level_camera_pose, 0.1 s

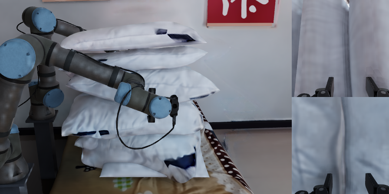R 18 519 1285, -9 35 93, -2 93 -36, 53. L -104 518 1768, 43 33 -84, 2 -94 -35, 52. Camera 950, 0 35 94, 100 0 0
R505630571491535593498593464053 L474629692543533416502406465052

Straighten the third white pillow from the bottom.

R505634571491535593499593464053 L473633692544533416503406465052
